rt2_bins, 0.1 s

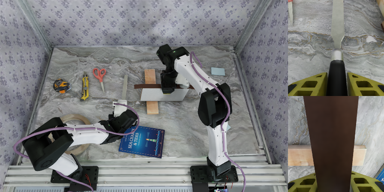R 375 -102 126, 0 11 -99, -100 -5 -1, 22. L 276 108 60, 77 -2 -63, -3 -100 -1, 21. Camera -144 3 971, 49 0 -87, 0 -100 0

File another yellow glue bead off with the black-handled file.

0 128 128 128 128 128 128 255 129 128 128 128 128 128 255
